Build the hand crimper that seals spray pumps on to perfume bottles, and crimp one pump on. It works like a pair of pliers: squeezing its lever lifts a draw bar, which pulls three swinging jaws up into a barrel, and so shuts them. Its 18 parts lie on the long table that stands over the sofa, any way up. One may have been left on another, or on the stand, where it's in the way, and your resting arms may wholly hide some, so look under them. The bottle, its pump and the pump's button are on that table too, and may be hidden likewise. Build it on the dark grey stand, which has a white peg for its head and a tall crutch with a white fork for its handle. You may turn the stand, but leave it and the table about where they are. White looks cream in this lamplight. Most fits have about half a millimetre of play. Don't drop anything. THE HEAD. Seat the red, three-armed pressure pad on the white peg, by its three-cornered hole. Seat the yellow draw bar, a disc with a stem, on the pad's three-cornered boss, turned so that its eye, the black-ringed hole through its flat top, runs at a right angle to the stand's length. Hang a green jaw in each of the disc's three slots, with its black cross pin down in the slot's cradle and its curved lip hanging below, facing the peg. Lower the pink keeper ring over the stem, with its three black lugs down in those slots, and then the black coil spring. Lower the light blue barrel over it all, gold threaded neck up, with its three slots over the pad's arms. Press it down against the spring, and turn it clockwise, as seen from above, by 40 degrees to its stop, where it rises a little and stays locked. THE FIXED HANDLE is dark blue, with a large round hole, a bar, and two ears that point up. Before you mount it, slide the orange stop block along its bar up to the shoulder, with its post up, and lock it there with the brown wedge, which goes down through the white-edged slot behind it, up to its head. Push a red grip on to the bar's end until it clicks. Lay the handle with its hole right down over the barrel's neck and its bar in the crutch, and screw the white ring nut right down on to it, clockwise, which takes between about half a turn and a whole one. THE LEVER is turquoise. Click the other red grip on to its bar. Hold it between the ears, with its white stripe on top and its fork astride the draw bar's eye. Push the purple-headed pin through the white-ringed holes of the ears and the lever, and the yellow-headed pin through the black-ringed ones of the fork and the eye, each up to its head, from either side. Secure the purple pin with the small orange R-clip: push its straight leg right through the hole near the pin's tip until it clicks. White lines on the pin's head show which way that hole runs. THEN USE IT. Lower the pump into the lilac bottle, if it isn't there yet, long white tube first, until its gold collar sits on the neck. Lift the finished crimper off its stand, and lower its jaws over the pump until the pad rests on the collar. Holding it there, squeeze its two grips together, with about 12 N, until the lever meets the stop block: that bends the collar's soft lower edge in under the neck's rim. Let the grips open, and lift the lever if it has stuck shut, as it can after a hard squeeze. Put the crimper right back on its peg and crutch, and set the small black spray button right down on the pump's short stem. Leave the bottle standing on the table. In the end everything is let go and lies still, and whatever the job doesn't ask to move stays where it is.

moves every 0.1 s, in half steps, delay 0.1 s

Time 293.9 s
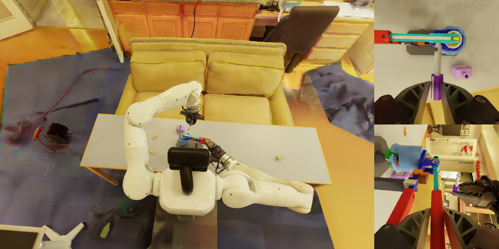C561 R526775377437511577488401505015e618715280 L506770403498600495405499531014e444679360

L500566496
L499550488
L499524490e500504500
L500508494e502494498
hold
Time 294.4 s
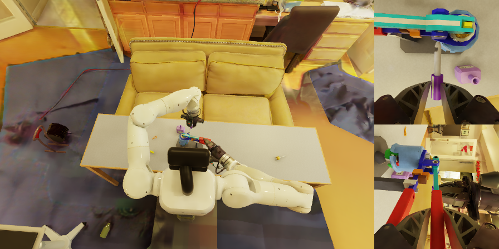C561 R526775377437511577488401505015e618715280 L506781402498600494405500530014e446685362

hold
hold
L500496500
hold
hold
hold
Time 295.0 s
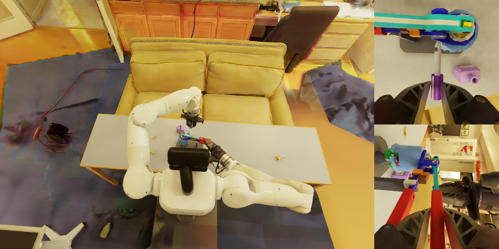C561 R526775377437511577488401505015e618715280 L506780402498600494405500531014e446684362

hold
L498500494498502498490
L495500488
L497498492
L499498492
L499500492
L497500490
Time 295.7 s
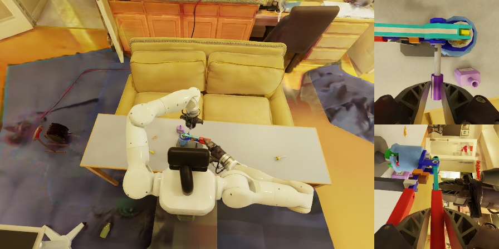C561 R526775377437511577488401505015e618715280 L505780400498600493405501532014e444684361

L497500490
L497500488
L497500488
L497500486
L497502484
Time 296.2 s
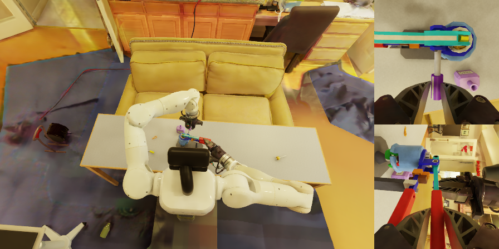C561 R526775377437511577488401505015e618715280 L504780398498600493405501531014e442683361

L497502486
L497502486
L499502486
L499500486
L497500486
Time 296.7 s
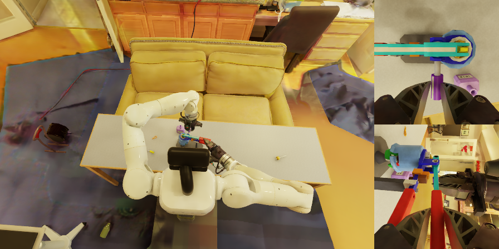C561 R526775377437511577488401505015e618715280 L503780395498600493405500531014e440682360

L497502486
L499502486
L499500484
L497500484
L497502484
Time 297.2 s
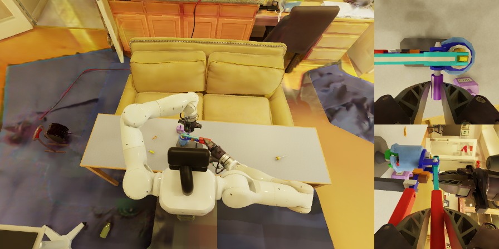C561 R526775377437511577488401505015e618715280 L502780392498600494405500531014e438681360

L499502490
L502500494
L502500496
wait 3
L502502498500500500514
L502502498500500500513
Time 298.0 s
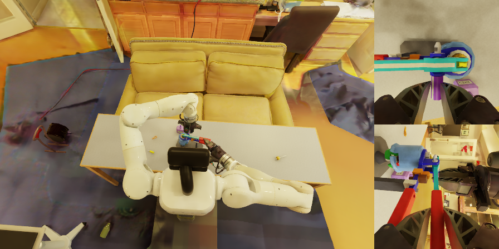C561 R526775377437511577488401505015e618715280 L502780391498600493405500531015e437681360

L500500498500500500510
hold
hold
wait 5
L490472501500494502517
L480446499502488502517
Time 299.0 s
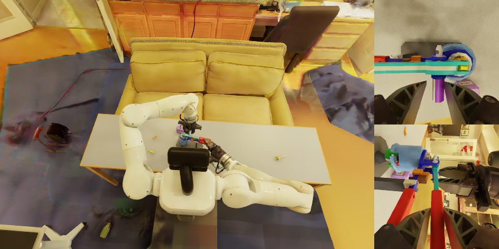C561 R526775377437511577488401505015e618715280 L502779390498600493405500531030e436680359

L447452489508464505509
L416470474509444511500
L401488464509442513500
L405494464511442511500e443458454
L405500460511440509500e445462452
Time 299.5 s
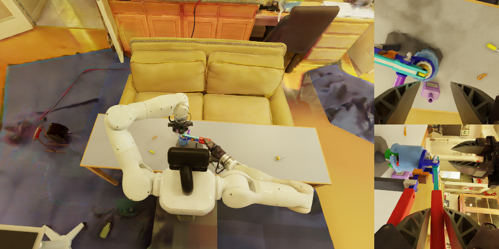C561 R526775377437511577488401505015e618715280 L484770386493600499401493488042e423671351

L402502466513440511500
L403504462513440509500
L405502462513442507500
L407518462513442507500
L409534464515442507500
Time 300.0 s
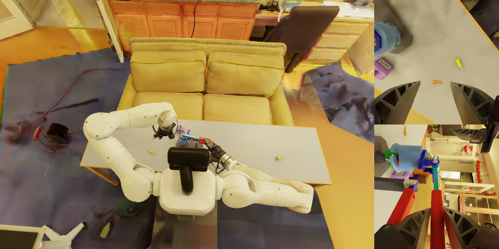C561 R526775377437511577488401505015e618715280 L459771378484599505425491434042e408667339

L430576471512456505500
L450612477508470503500
L456630471504474502500
L456632471504474502500
L462614474502478502500
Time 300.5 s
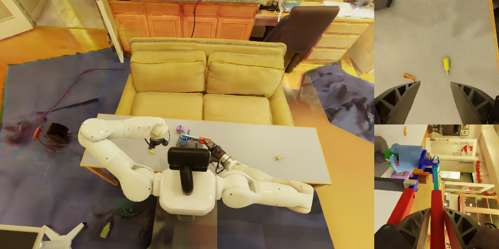C561 R526775377437511577488401505015e618715280 L444794374478597510453499412042e400677338

L466598478502482502500
L481554491502490502500
L493518490
hold
hold
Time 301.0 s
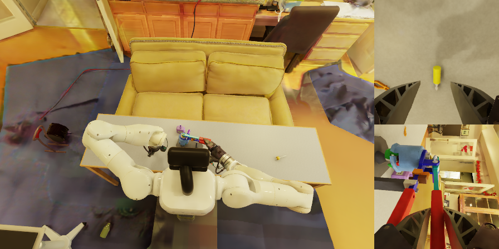C561 R526775377437511577488401505015e618715280 L438809370476597510463500407042e399687341

hold
L498518500498500500489
L494532502500500500489
L494532500500500500494
L494526500
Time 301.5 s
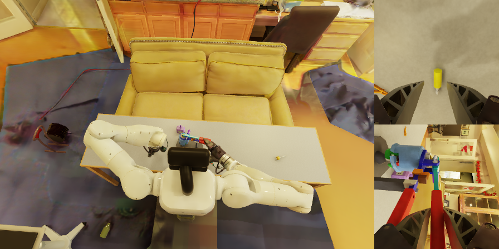C561 R526775377437511577488401505015e618715280 L438814371476597510463500407032e400689342

L496520502
L496516502
L498516500
L496516500
L496514502
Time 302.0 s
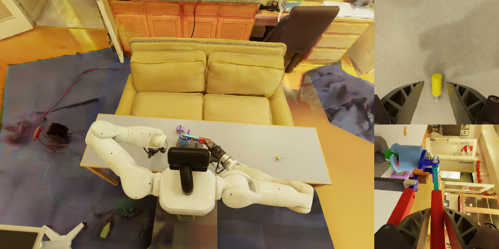C561 R526775377437511577488401505015e618715280 L437818371476597509463500407032e400691343

L496512502e509498509
L498508500e509496507
hold
L500500502500500500468
L500500502500500500468
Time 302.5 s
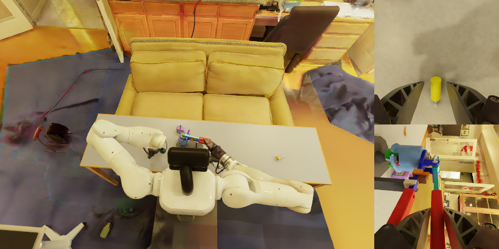C561 R526775377437511577488401505015e618715280 L436820371476597509463500407025e401692344

L500500502500502500483
L500500502500502500489
L500500500500500500489
L500500500500500500489
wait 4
L506470502500506498490
L514442501500510494490
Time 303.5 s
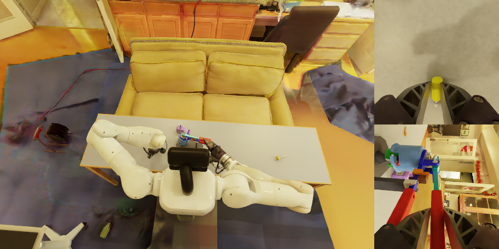C561 R526775377437511577488401505015e618715280 L436818371477597509461499408012e400690342

L544438501499532482490
L566448498496552472490
L572450493498556470490
L572450495502556470490
L574452495504558470490
